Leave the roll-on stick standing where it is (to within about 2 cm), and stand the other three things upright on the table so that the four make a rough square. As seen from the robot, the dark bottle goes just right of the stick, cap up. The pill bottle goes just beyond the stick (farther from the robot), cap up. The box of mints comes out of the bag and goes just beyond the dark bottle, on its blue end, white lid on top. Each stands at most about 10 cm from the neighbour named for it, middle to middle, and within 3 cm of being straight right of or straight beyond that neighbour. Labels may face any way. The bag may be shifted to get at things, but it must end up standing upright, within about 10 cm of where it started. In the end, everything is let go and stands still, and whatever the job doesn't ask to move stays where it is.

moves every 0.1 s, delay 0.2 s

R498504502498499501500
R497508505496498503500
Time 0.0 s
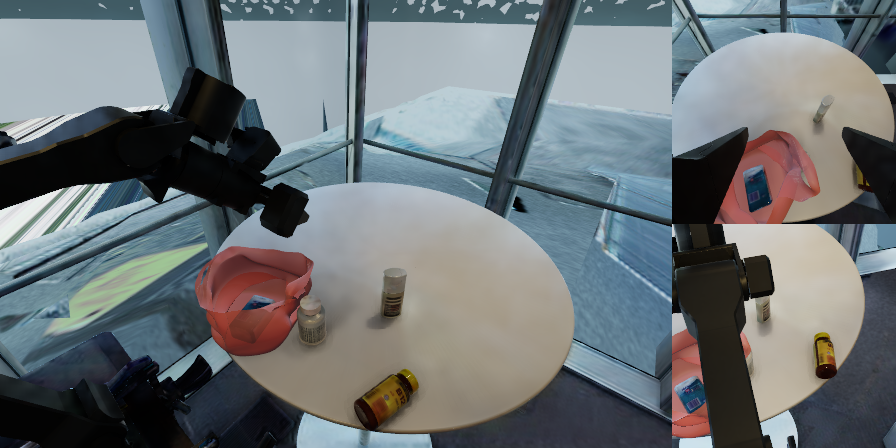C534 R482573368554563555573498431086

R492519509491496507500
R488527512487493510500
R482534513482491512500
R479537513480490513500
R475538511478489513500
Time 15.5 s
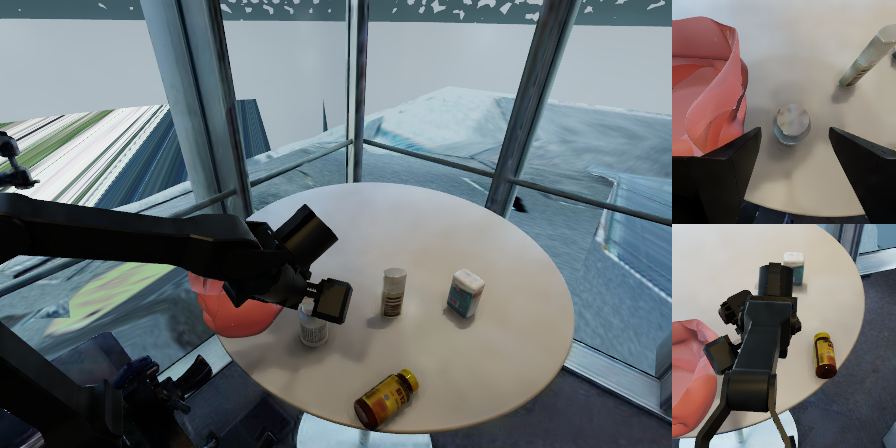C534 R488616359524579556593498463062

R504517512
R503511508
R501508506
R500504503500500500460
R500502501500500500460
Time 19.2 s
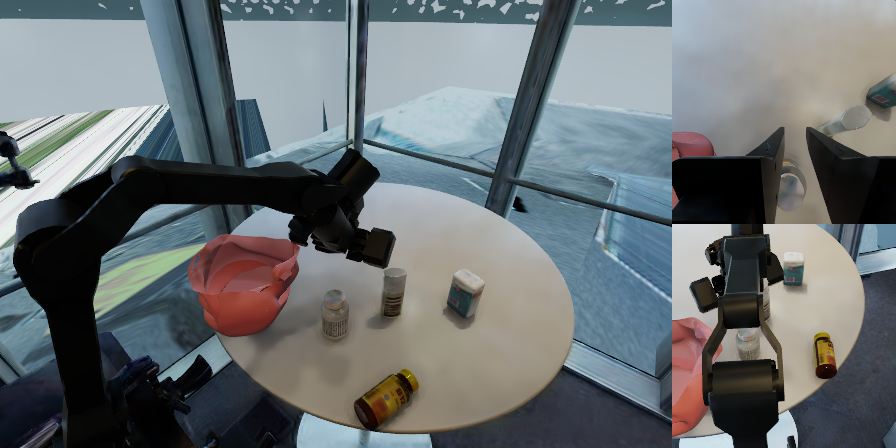C534 R507607380530579553589496455026

R481507461499495500517
R484511474500496500510
R488513483501497500500
R494511495
R498509501
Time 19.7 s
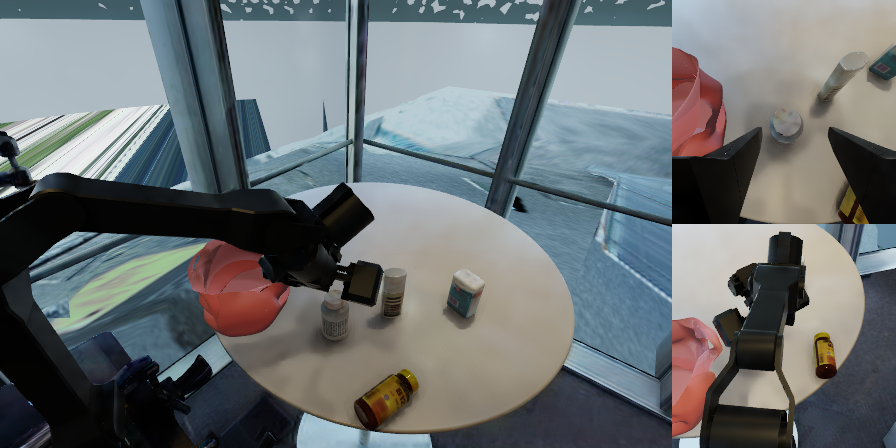C534 R499610361525580555593496463061

R500505503
R500502501
hold
hold
R502505503
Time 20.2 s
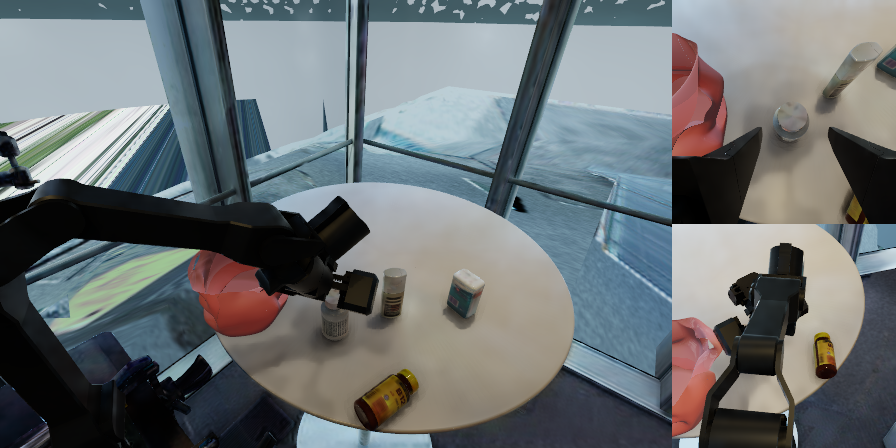C534 R498613361525579556593497464061

R503509506
R505518512
R506524516501499500500
R505523515
R504518511
R503512508
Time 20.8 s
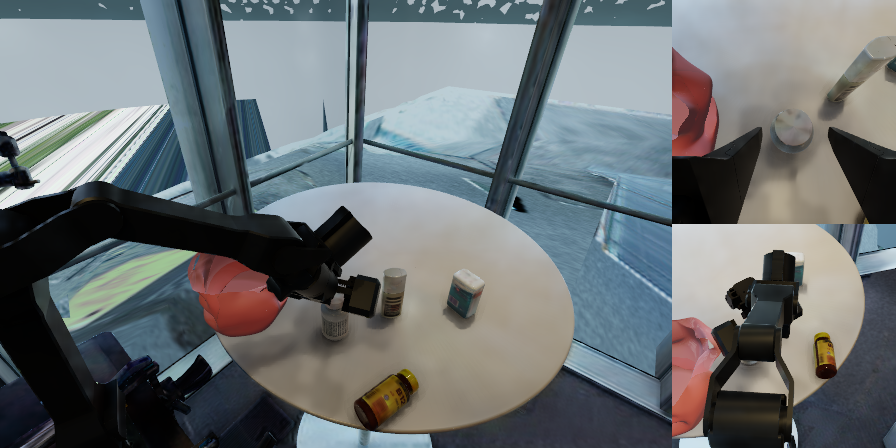C534 R500620366524579556593497464061

R502509506
R500504503500500500460
R500502501500500501460
R500501500500500501475
R500499500500500500487
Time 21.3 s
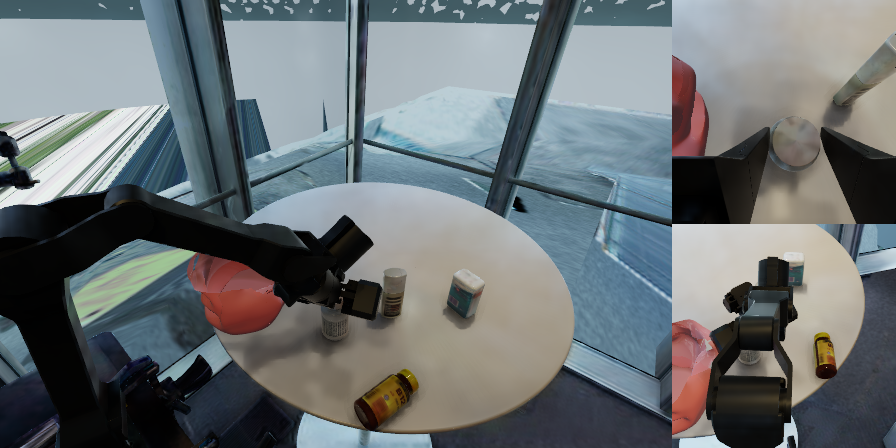C534 R501625369524579557593497465041

R500500499499501500487
R500500500500500500487
hold
hold
hold
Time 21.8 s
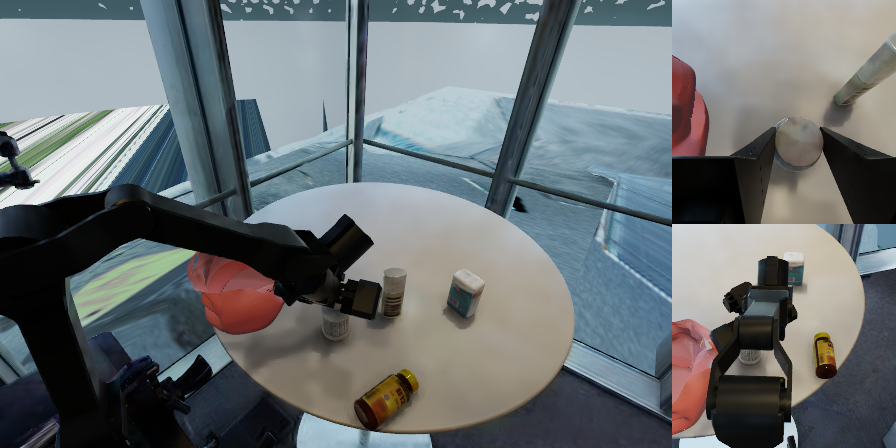C534 R501625369524579556593497464035

hold
R501494502500501500490
R502487503
R508477515501503499490
R513471527501504499490
R520474544501505500490
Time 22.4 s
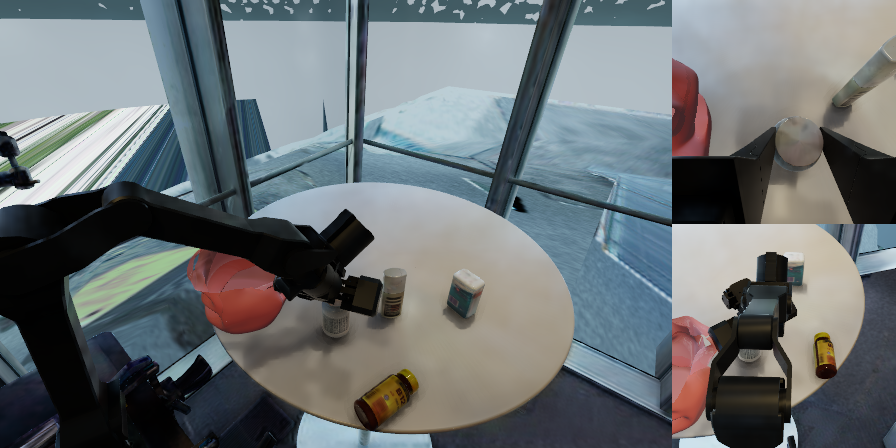C534 R501622370524579556593498463035

R524479555501505499490
R534485553501506499490
R542488546502508499490
R553491530503510498490
R559494519503511497490
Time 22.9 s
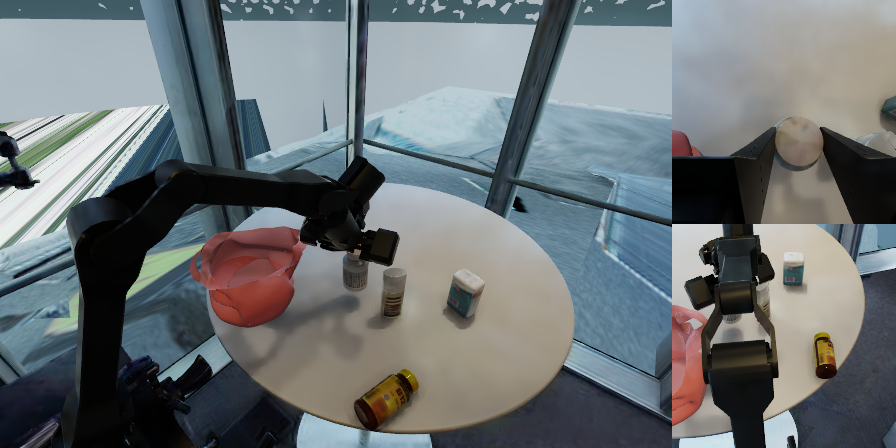C534 R514613393530578554589497455035

R560502507502511498490
R558508500502511499490
R540517498500509501490
R527523498499508503490
R512518500498505503490
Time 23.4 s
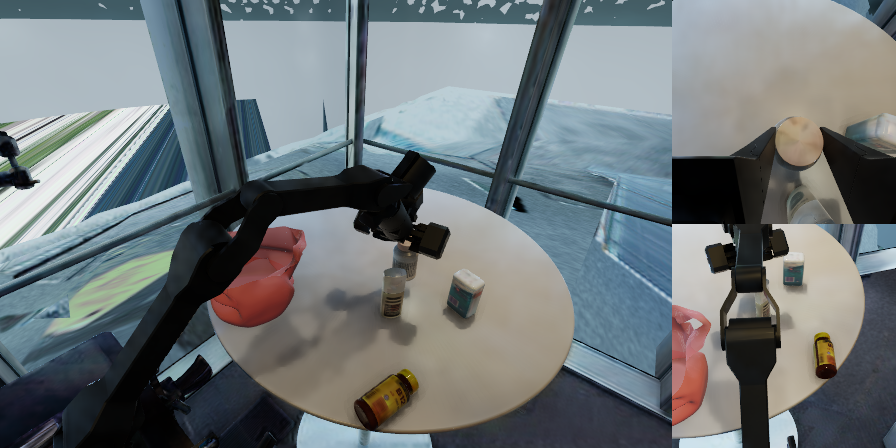C534 R542615399542576549579496439035

R505513500499502502490
R501505500
hold
hold
R500498501
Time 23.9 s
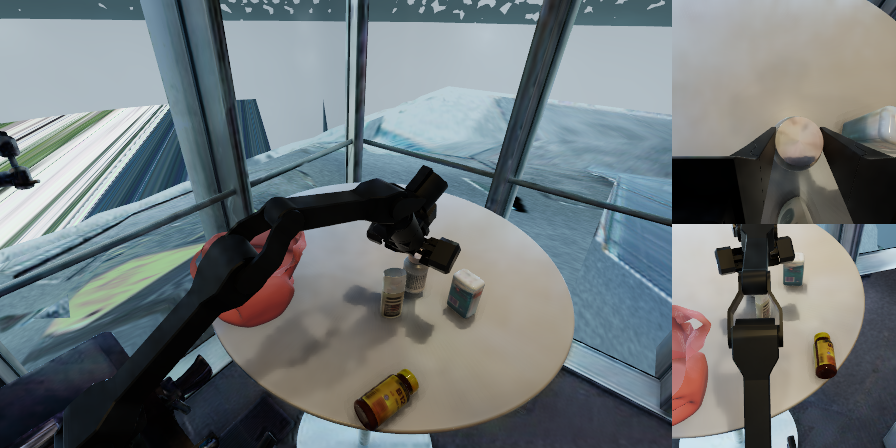C534 R547622399542579545575498434035

R500498501
R500498501
hold
hold
R500504500
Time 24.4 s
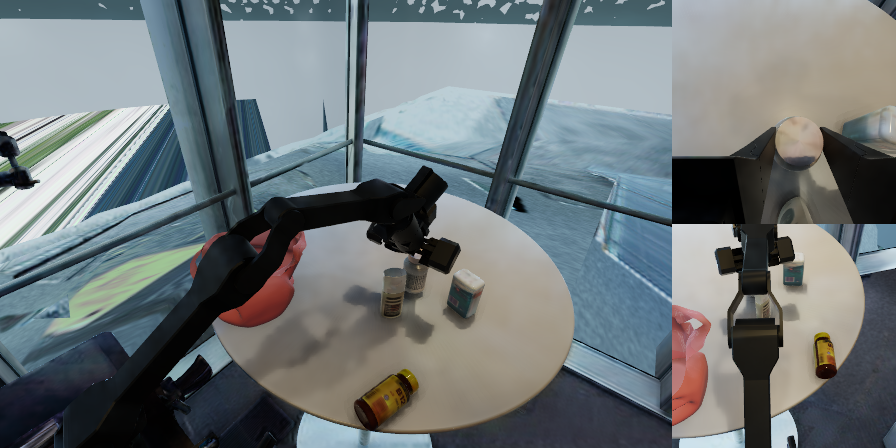C534 R547622399542579545575498434035

R500507502
R500510500
R500510500
R499507500
hold
R499501500499501501521
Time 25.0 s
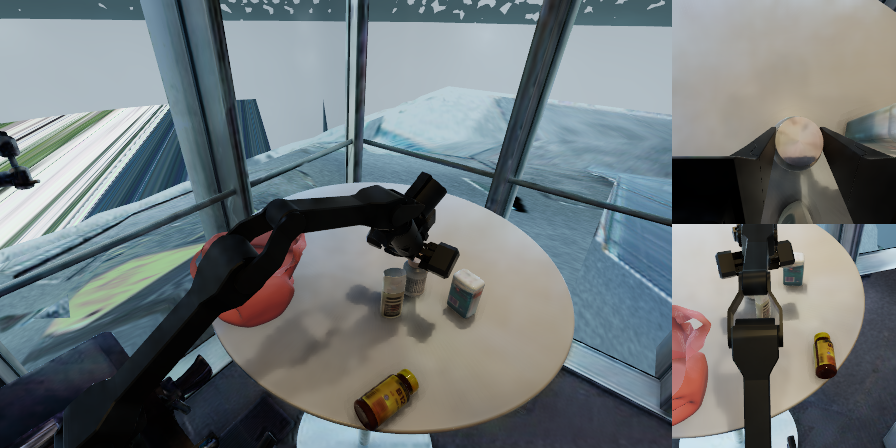C534 R547625399542578545575497434035

R499501500499501501521
R500501500500500501516
hold
hold
hold
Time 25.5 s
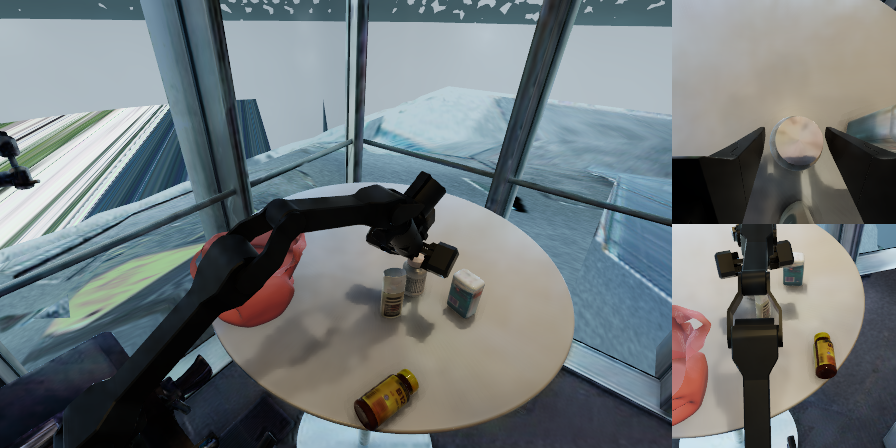C534 R547625400542579545575498434055

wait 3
R499493498
R497486496501500499500
R492474484499502501500
R489468471496504503500
R483470457492506506500
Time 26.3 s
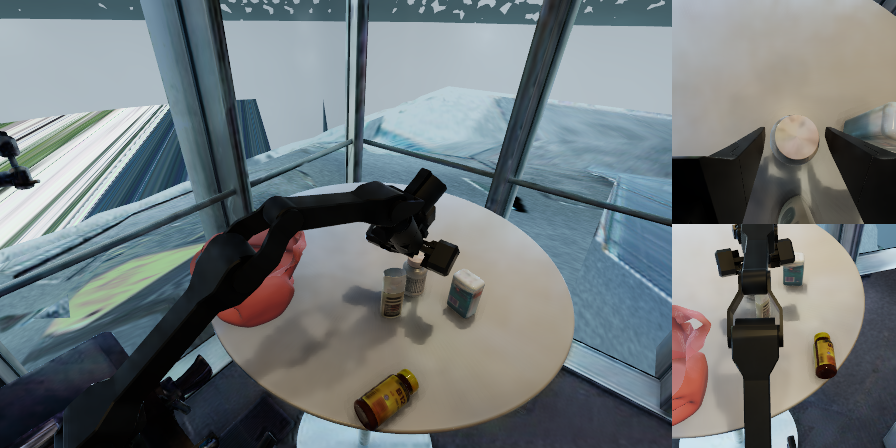C534 R546622398542579545575498434055

R479477449490506508500
R478490443488507511500
R480497440488507512500
R482505440488507512505
R484512440488506512505
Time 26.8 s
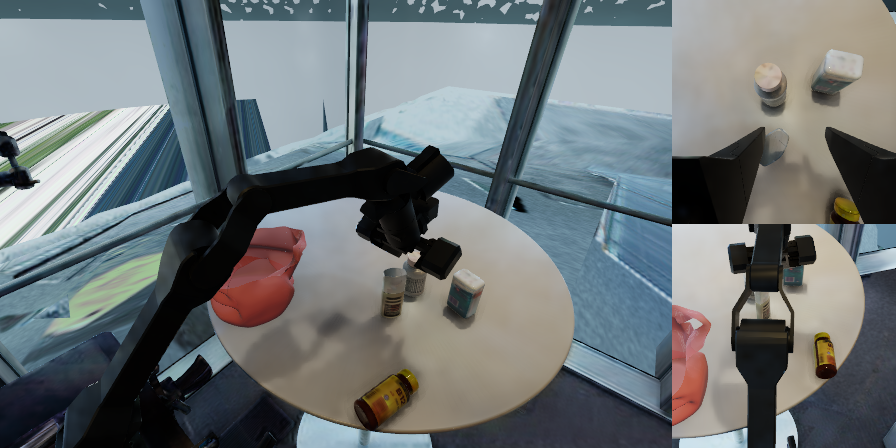C534 R537610375535589528568497427055

R485518441489506513505
R486522442490506513500
R486524445491505513500
R484525449492504513500
R486523461494503510500
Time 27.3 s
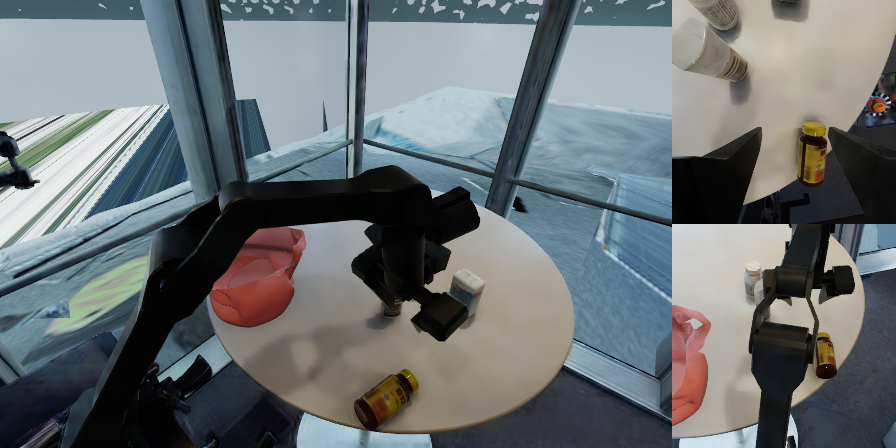C534 R530617346516598508561497421061

R487523471496503508500
R492517484498502504500
R496513492499501502500
R499506498
R499503500
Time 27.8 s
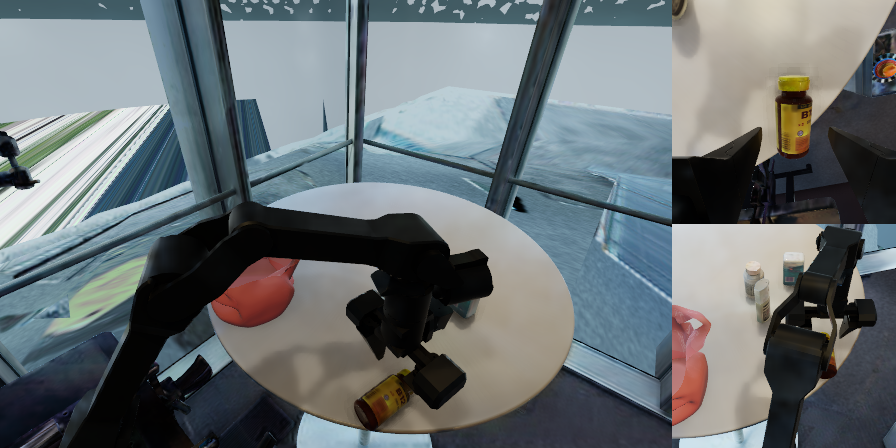C534 R524627330502600500557499418061

hold
hold
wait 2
R500505500
R501511501
R501522501
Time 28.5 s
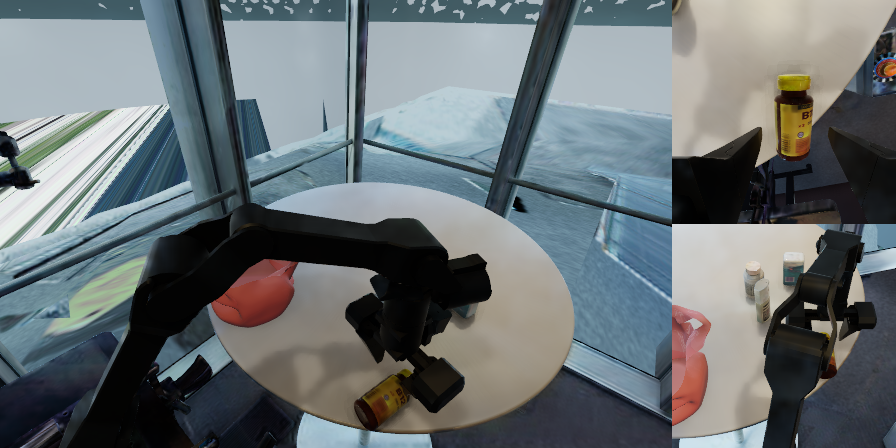C534 R523628330502600500557499418061

R502530501
R501528501
R500522501
R500515500
R500511500
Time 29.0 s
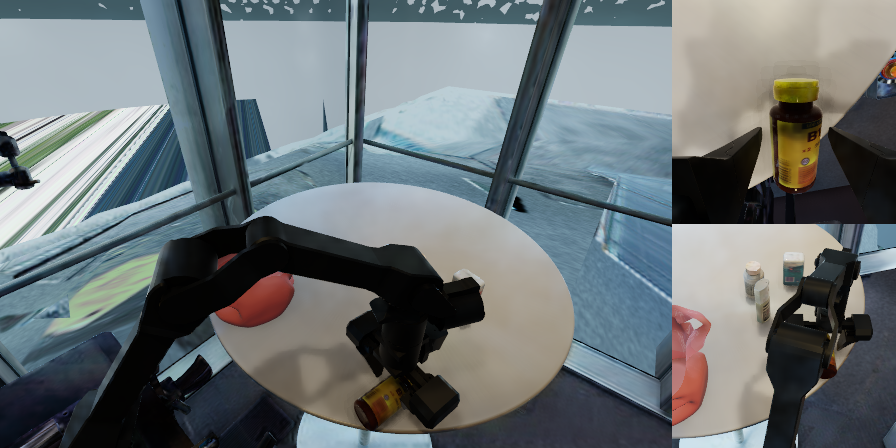C534 R524639330502600500557499418061

R500505500500500501470
R500502500500500501470
R501500500500500500482
R500500500500500499487
R500500500500500500487
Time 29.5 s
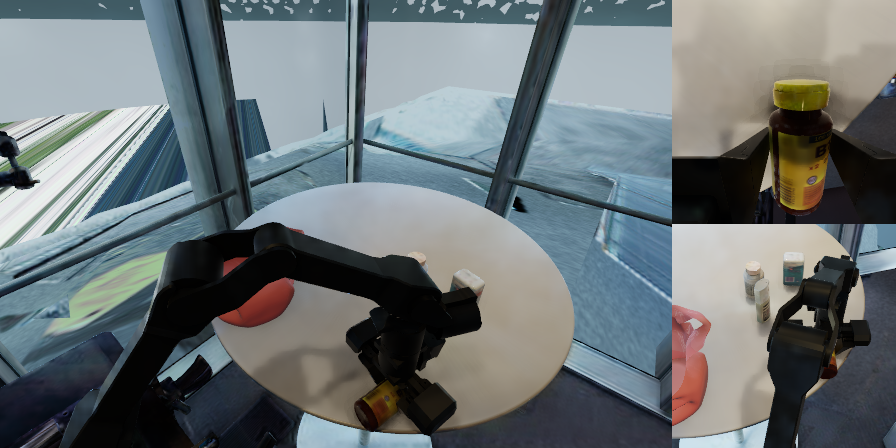C534 R523643330501600499557499418044

R500500500500500500487
hold
hold
hold
hold
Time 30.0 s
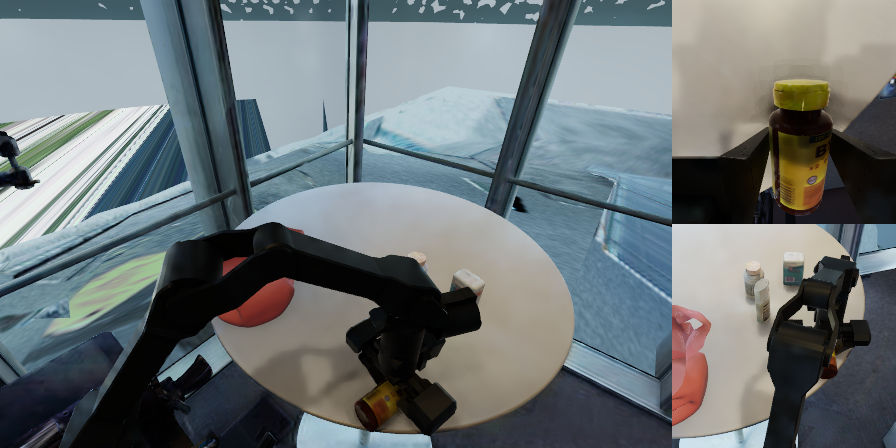C534 R524643330502600499557499418044

R501496500502500498490
R502492501504500496490
R505483502509500490490
R507476504512500485490
R513471508516500478490
R517470512517499474490
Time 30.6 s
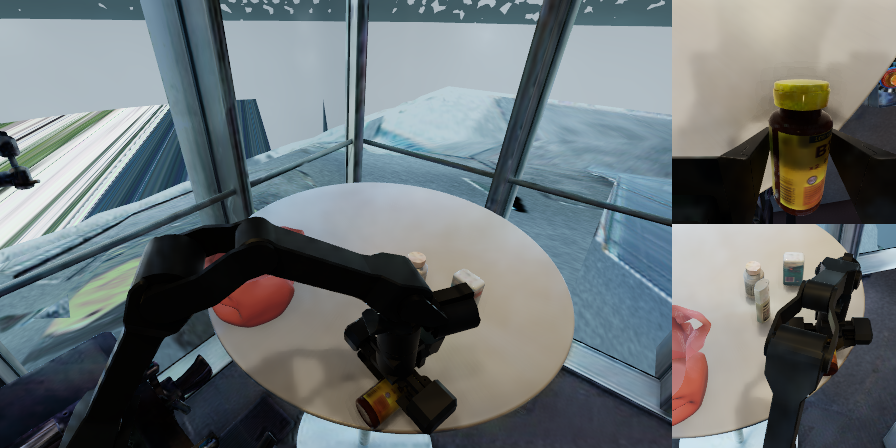C534 R525638331511599507557500418044

R521474518518499472490
R524478522517499472490
R526485529516499474490
R527490534515500475490
R526493537516499477490
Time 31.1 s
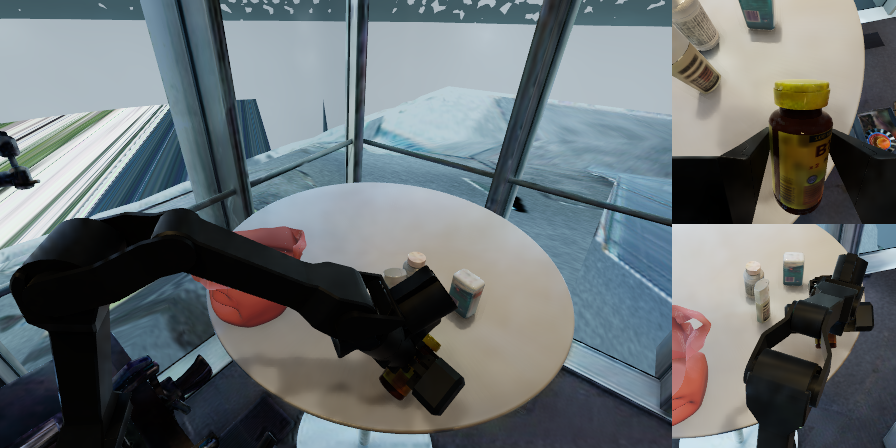C534 R535627339552579534557498418044

R525493538518498477490
R524492537519497478490
R522492536519497478490
R519496532518495479490
R517499529518494479490
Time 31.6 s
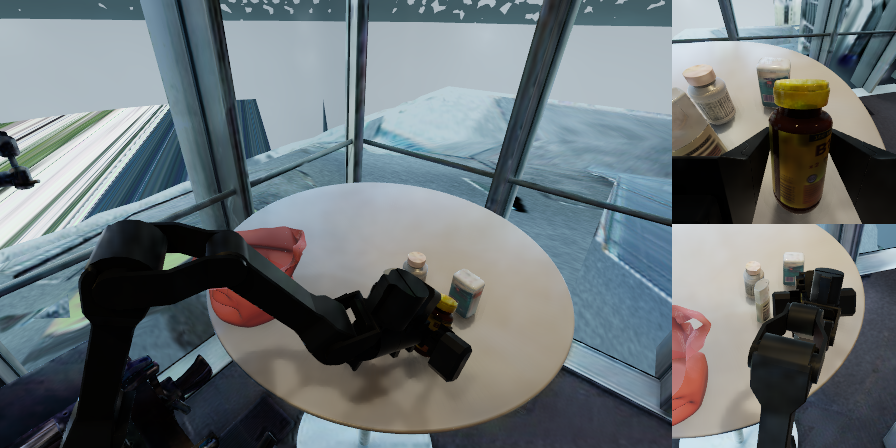C534 R549624358575539553558499419044

R510506522514495483490
R504510517512496486490
R500510509507497492490
R500509504503498496490
R501505501
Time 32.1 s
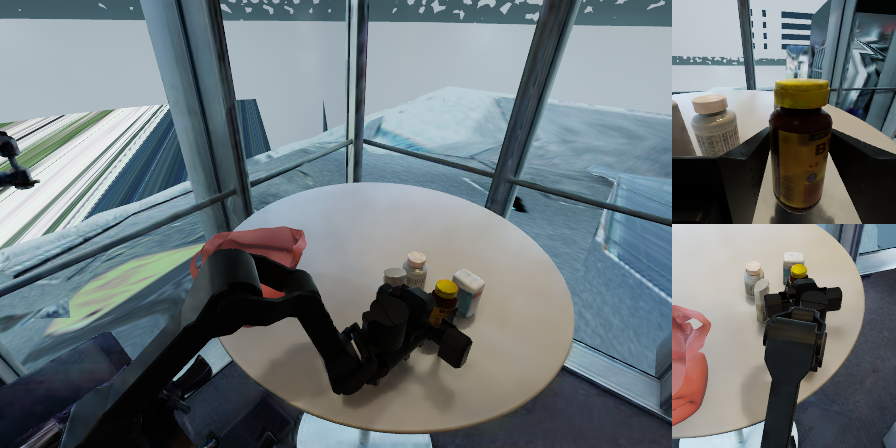C534 R555627370577502564564501423044

hold
hold
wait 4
R499503500
R498507500502500499490
R497509500
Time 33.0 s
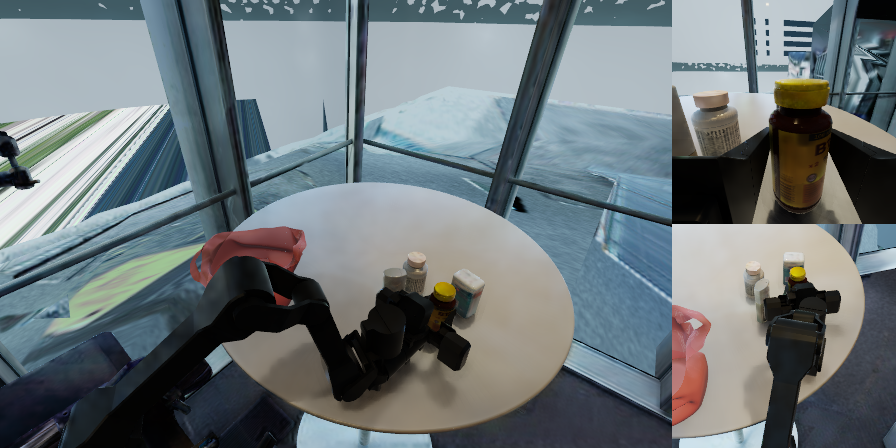C534 R555628370576499565565501424044

R498508500
R499504501
hold
R500501500500500500521
R500501500500500500521
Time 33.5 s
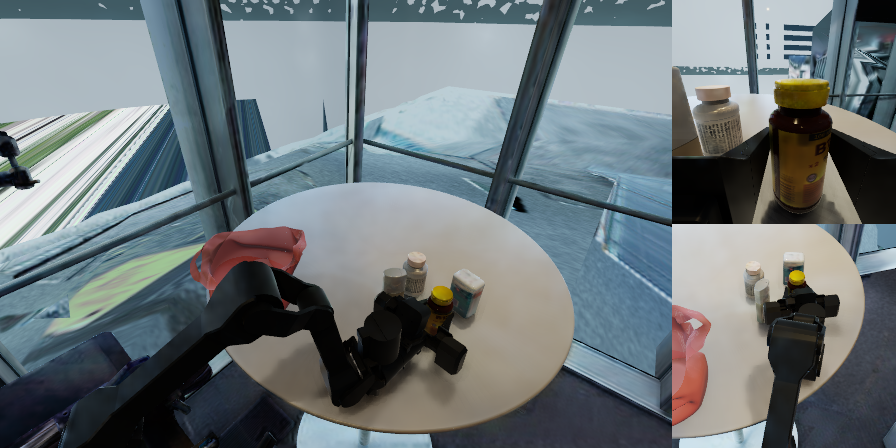C534 R554631370576497565565501424044

R500502500500500501516
hold
hold
hold
hold
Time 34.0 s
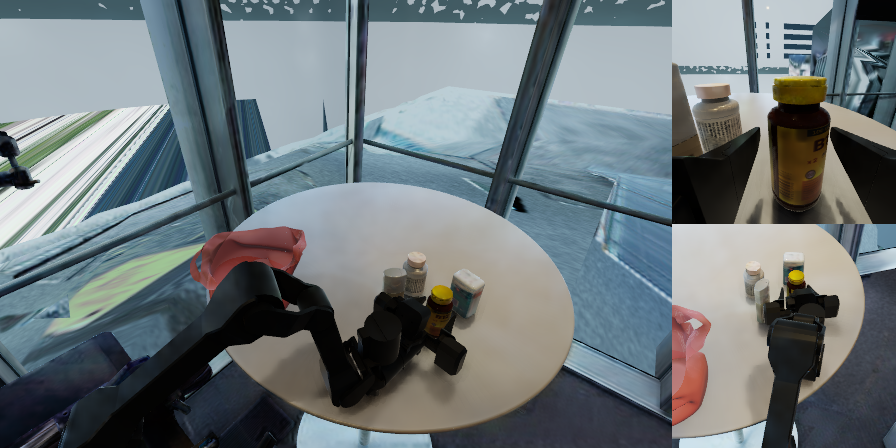C534 R554631370576498565565501424064

R496500496
R492501491499501501500
R482498481498502503500
R475495474497502505500
R472484471496502505500
R473474472495502505500
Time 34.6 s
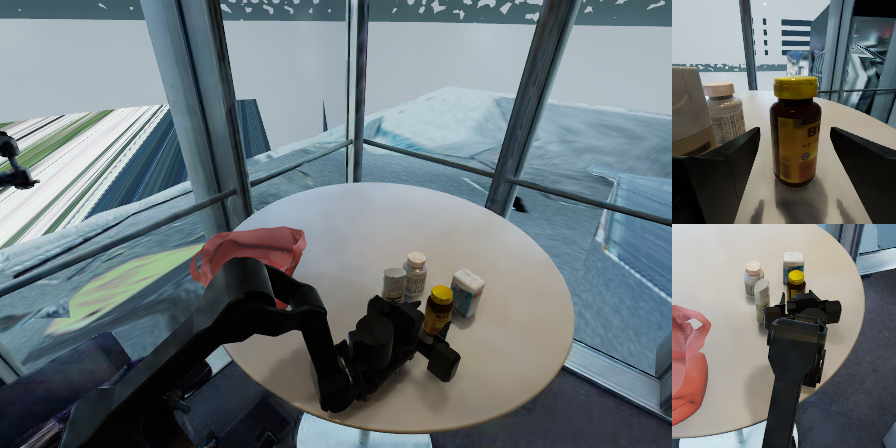C534 R549631365577501564564503423064

R478473479495502504500
R483476485496502503500
R489483492497501502500
R493489495
R497495498
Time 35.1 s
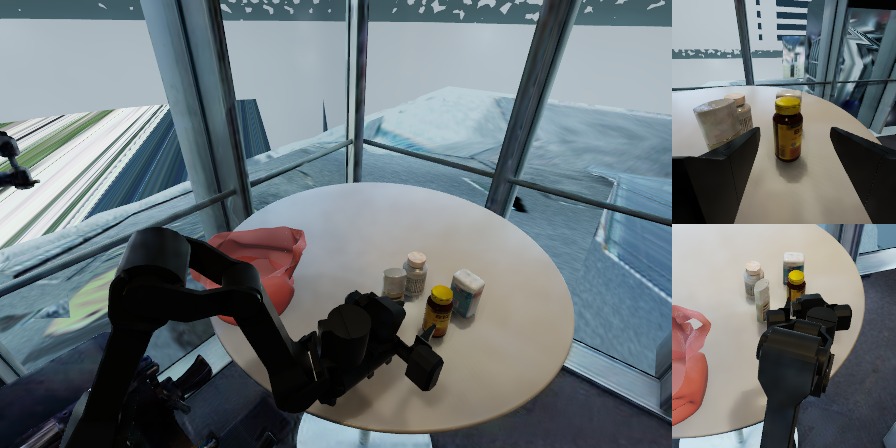C534 R538619355578510561561501421064

hold
hold
hold
hold
hold
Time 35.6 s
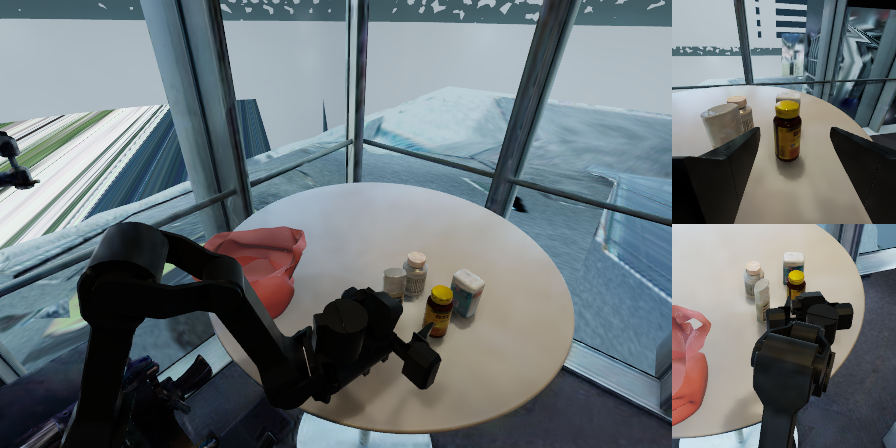C534 R537617354579511561561501421064

hold
hold
hold
hold
hold
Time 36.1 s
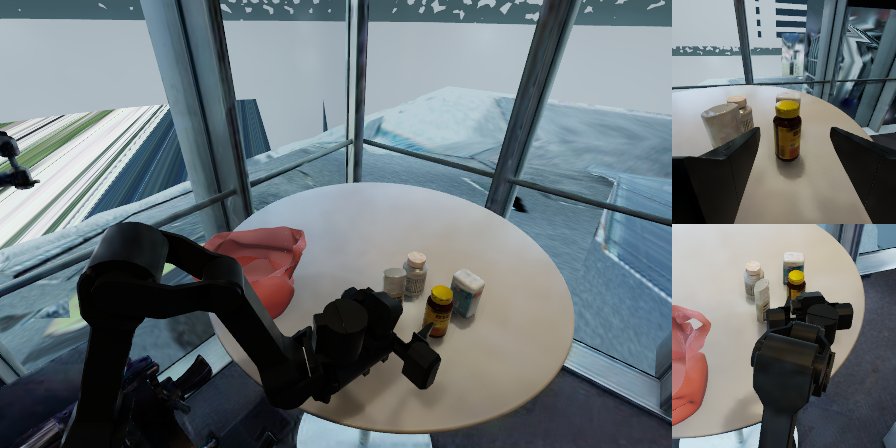C534 R537617354579512561561501421064

hold
hold
hold
hold
hold
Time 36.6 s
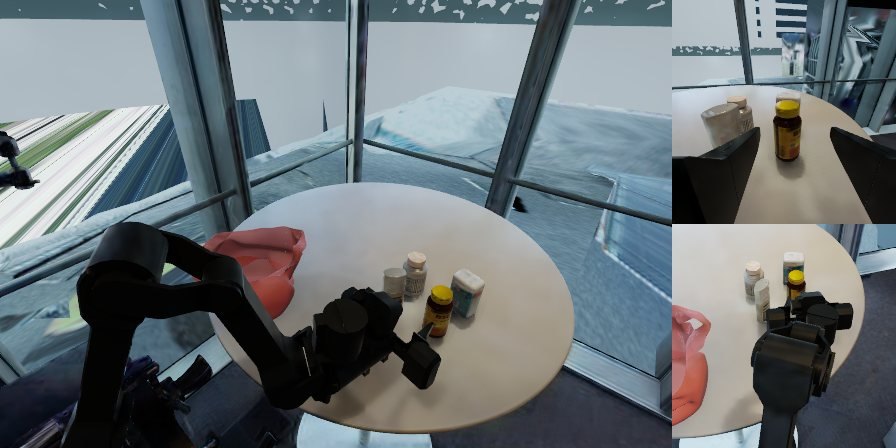C534 R537617354579511561561501421064

done
